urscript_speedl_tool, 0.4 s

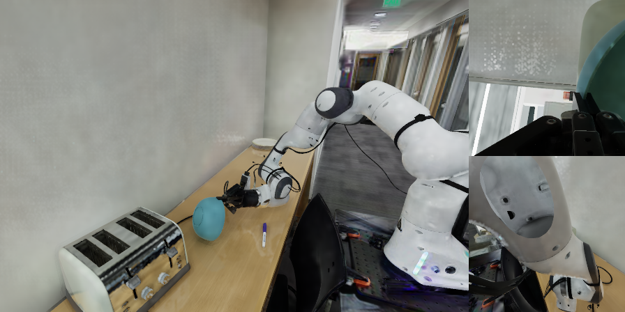R -59 470 787, -85 -25 -47, -21 97 -13, 2. Camera 621, 0 34 94, 100 0 0

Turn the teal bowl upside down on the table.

speedl(in_tool([0.001, 0.005, -0.024, -0.03, -0.01, 0.01]), a=5)
rq_move(254)
